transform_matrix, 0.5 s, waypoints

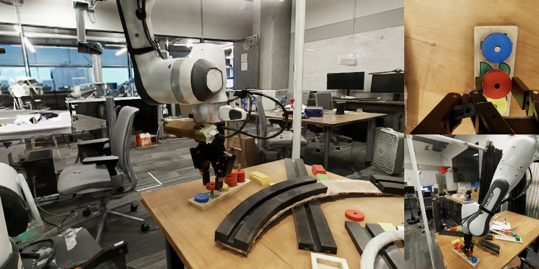R 470 153 45, 0 0 -100, -11 99 0, 36. Camera 68 -301 305, 62 76 -21, 77 -64 -2
matrix: -0.994 -0.114 0.005 0.470 -0.114 0.994 -0.001 0.153 -0.005 -0.002 -1.000 0.045; gripper: 0.036

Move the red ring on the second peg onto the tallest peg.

matrix: -0.993 -0.114 -0.009 0.497 -0.114 0.994 -0.001 0.157 0.009 0.000 -1.000 0.093; gripper: 0.000
